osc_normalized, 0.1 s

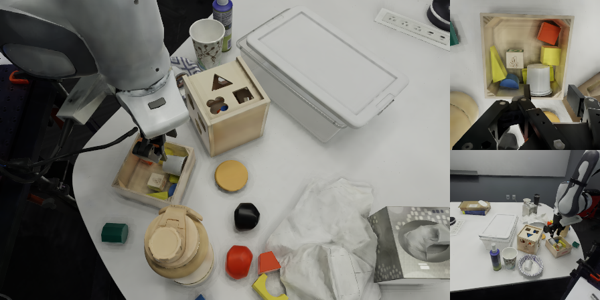R 430 -54 121, -1 0 -100, 33 95 0, 50. Camera 530 -327 612, 2 46 -89, 100 -6 0

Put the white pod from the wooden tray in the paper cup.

[0.000, -0.008, -0.016, 0.001, 0.001, 0.013, -0.14]
